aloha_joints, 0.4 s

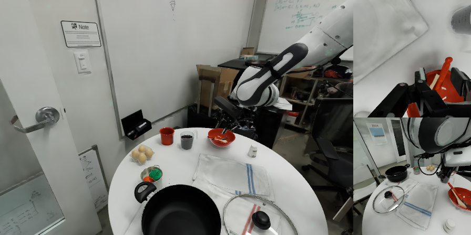R joints -32 63 14 -86 -1 162 79, 712 -223 162, 31 9 -94, 92 -28 28, 41. Camera 446 528 617, 53 -72 -45, -80 -60 1
[-0.553, 1.097, 0.251, -1.503, -0.011, 2.835, 1.385, 0.46]

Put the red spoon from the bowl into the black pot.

[-0.557, 1.171, 0.242, -1.379, 0.022, 2.816, 1.440, 0.47]
